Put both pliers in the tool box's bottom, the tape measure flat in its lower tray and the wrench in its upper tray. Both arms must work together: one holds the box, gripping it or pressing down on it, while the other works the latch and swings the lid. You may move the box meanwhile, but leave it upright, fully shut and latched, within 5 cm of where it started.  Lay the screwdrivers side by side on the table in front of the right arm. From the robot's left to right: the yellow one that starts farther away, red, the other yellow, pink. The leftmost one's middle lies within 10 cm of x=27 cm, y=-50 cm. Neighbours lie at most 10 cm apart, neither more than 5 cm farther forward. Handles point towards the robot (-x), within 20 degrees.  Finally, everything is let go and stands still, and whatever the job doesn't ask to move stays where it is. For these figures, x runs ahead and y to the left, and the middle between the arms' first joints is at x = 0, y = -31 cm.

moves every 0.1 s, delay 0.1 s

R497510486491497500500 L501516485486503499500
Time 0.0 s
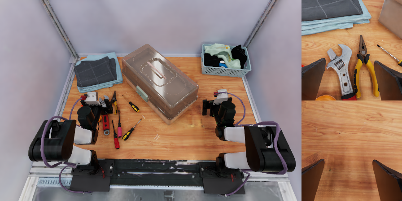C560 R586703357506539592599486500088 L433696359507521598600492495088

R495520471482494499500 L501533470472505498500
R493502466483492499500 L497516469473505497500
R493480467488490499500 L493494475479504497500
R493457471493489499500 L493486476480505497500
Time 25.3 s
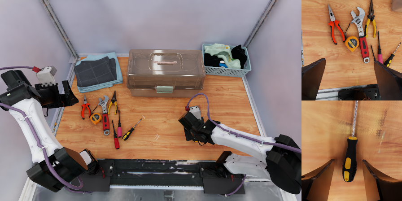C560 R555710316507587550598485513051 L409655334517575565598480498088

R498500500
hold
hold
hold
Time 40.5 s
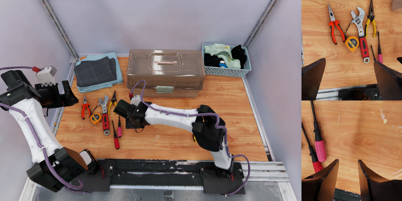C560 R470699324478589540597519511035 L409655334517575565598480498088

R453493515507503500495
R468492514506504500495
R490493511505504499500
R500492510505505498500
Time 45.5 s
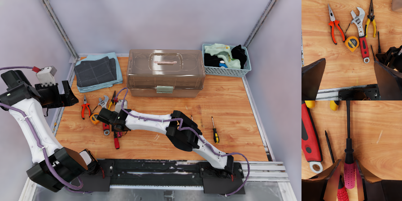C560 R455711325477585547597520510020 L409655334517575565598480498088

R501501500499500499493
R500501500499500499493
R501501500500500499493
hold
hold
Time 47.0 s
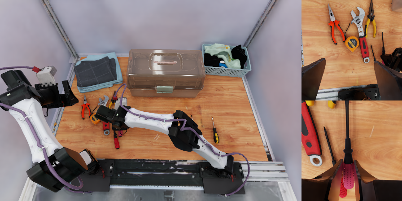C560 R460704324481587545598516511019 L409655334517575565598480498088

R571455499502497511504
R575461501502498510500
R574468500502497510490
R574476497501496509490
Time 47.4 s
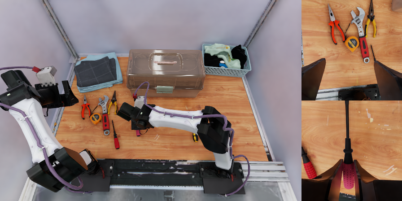C560 R488698323483587545598515508019 L409655334517575565598480498088

R577481494500494507490
R578483493500493506504
R580486488498492505500
R583491483497490503490
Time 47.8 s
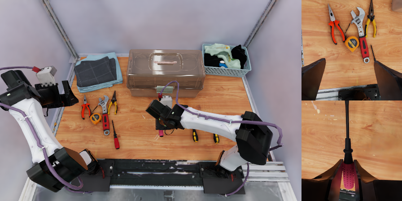C560 R518696321484589543599514507019 L409655334517575565598480498088

R581492481497488504490
R579494481497487504490
R573494484499487506504
R568495486500487507500
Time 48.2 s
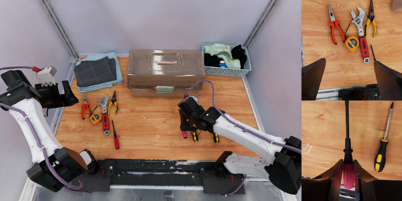C560 R546694319483589541598516506019 L409655334517575565598480498088

R561496489502486507490
R556496491504486507490
R552496494505485506490
R550496497507486506504
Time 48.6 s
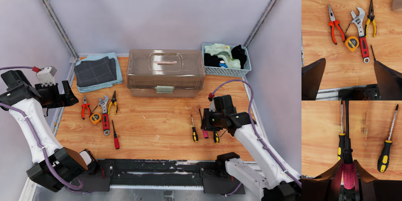C560 R570693319482589543598519501019 L409655334517575565598480498088

R556493509512490502500
R563488522517494500490
R556495527518496498490
R549500530518496497490
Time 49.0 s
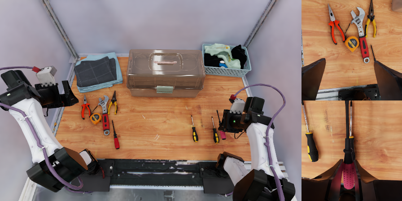C560 R592695318485588544598521492019 L409655334517575565598480498088

R527514523516494497504
R510525514512494498500
R498527509509494499490
R495523508508495500490
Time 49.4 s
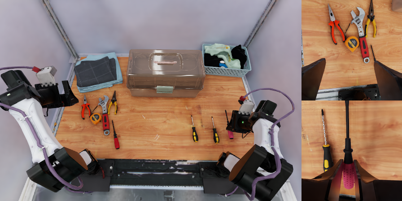C560 R598705319485588545598520493019 L409655334517575565598480498088

R497513510509495500504
R497509510509496500500
R495504507507496501490
R492501505506496503490
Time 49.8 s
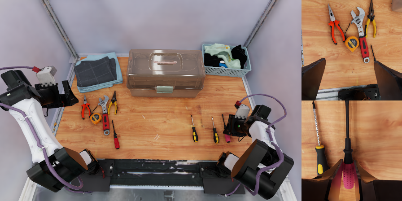C560 R598710318485589544598520493019 L409655334517575565598480498088

R494497506507496502490
R494496507507496502504
R494496507507496502500
R494496507507496502490
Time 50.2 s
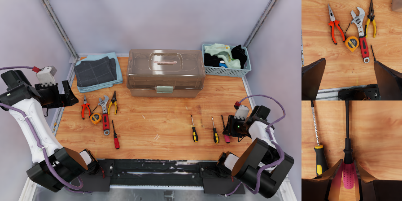C560 R598711318484589543598521493019 L409655334517575565598480498088

R494496507507496502527
R494496507508496502527
R495495507507496501524
R496496507506497501500
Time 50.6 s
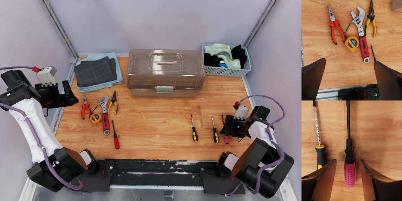C560 R596711318482587545597522495045 L409655334517575565598480498088

R498496505504498501500
R499498503
hold
hold
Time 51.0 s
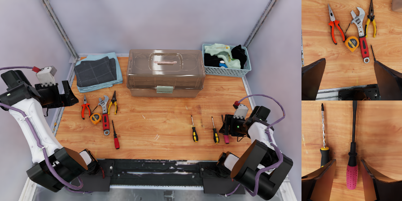C560 R596710320481585548597523498045 L409655334517575565598480498088

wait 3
R495496491496501502500
R489491483492501505500
R491475485492504504500
R497461491493506503500
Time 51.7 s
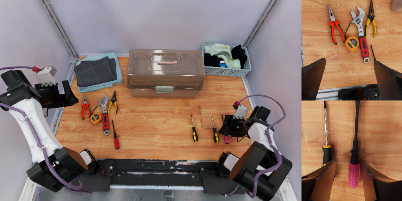C560 R594708317478586546597525498045 L409655334517575565598480498088

R499451503497511499500
R496450508499515496500
R472469501498513497500
R452484496498509497500
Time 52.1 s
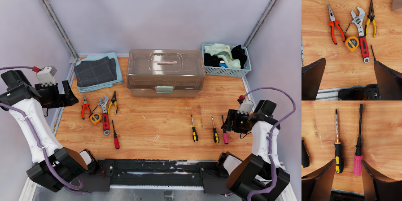C560 R592694321484585551597522493045 L409655334517575565598480498088

R442495494498507498500
R442503493498509498500
R446505495498511499500
R449504501500512499500
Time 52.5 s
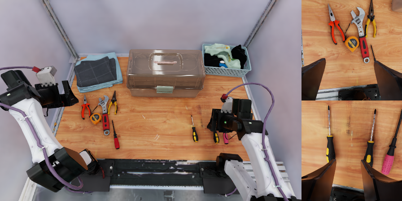C560 R569692318480584550598522503045 L409655334517575565598480498088

R445501505502512499500
R441500508504511500500
R432500506503508499500
R425496506505506499500
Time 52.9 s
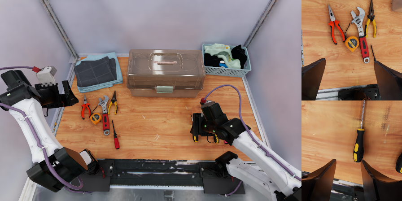C560 R549696312478587543598520509045 L409655334517575565598480498088

R418491509507505499500
R414489510508504500500
R416491509508504499500
R417490508508503499500
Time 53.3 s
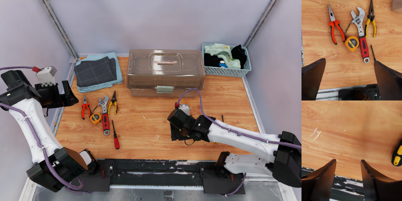C560 R524698309480590539598514516045 L409655334517575565598480498088

R417492506508503498500
R418494505507502497500
R422496502507501496496
R426498500506501494500
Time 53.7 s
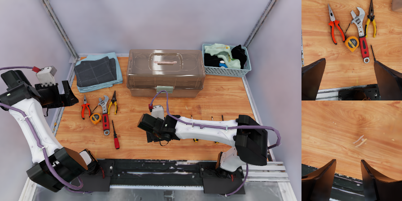C560 R496698307479590539597513521045 L409655334517575565598480498088

R429499499506500492500
R430499498506500491500
R430498500507500494500
R431498501507500497500
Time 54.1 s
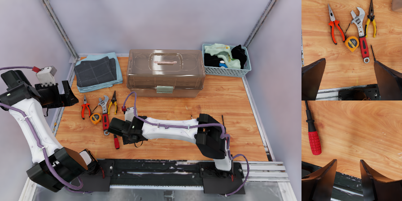C560 R469699305479590538596511526042 L409655334517575565598480498088

R447496503507501499500
R461496504507502500500
R486497504507503497500
R499497505506504496500
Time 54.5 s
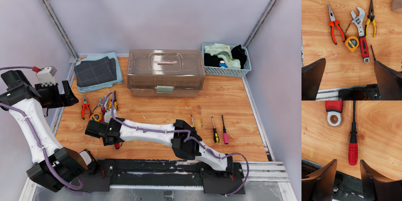C560 R451699304475589539595514529042 L409655334517575565598480498088

R505498505506504496500
R506498505506504497500
R504498505507504498500
R503498505507504498500
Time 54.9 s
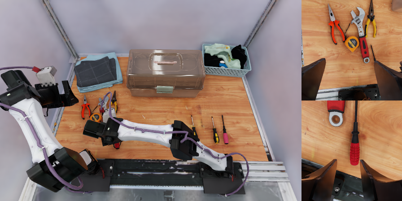C560 R452699304476589539595513529042 L409655334517575565598480498088

R503498505506503498500
R502498504505502498500
R500498504503502499500
R500500503
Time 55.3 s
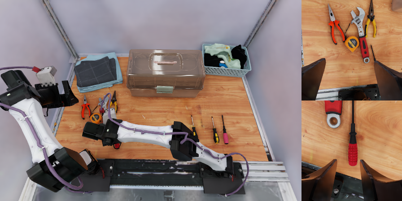C560 R452698305479587544596510527042 L409655334517575565598480498088

hold
hold
hold
hold
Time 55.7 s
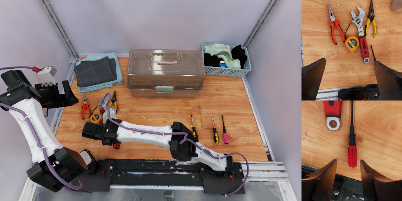C560 R452698306479587545596509526042 L409655334517575565598480498088

R495506501500499502500
R491511502500499505500
R493521502500499504500
R498529502500499502500
R498525502
R496520502500499503500
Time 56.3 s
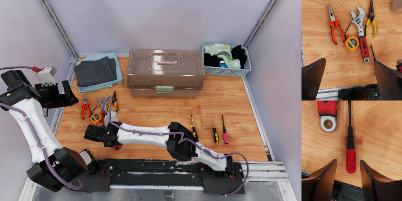C560 R453707305481587545596508526042 L409655334517575565598480498088

R496515502500499503500
R497513502500499502500
R499510502
R500508502
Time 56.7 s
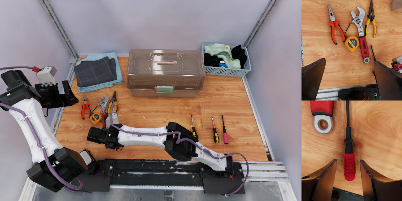C560 R453710306480587545596509526042 L409655334517575565598480498088

R499505502
R500505501
R500504501
R500504501
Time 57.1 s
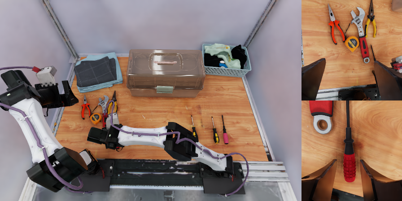C560 R453711306479587545596510526042 L409655334517575565598480498088

R500503501
R500502501
R501502501
R501502501
